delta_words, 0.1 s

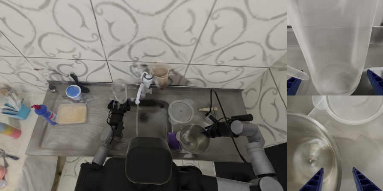R 410 1005 295, -41 87 27, 74 14 66, 48. L -153 1098 559, 9 14 99, 100 0 -9, 103. Camera 1128, 2 88 48, 100 -2 0

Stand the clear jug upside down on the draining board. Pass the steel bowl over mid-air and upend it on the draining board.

R left 6 down 10 away 3 tipaway 0 close 1 L right 1 down 2 away 11 tipaway 0
